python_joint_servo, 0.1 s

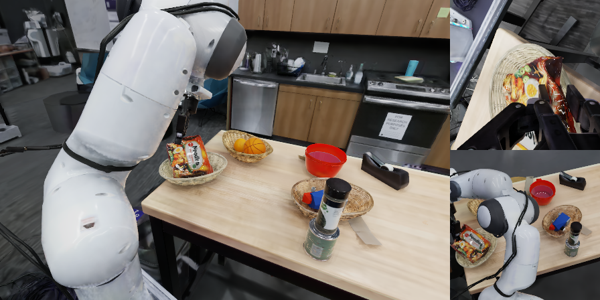R joints -23 32 57 -101 -14 84 95, 418 223 108, -59 -16 -79, 63 52 -57, 27. Camera -109 -322 497, 73 48 -49, 56 -83 2
arm.servo_j([-0.399, 0.556, 0.989, -1.755, -0.242, 1.467, 1.665])
arm.gripper.move(0.027)

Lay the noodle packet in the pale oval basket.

arm.servo_j([-0.401, 0.557, 0.989, -1.775, -0.263, 1.504, 1.644])
arm.gripper.move(0.005)
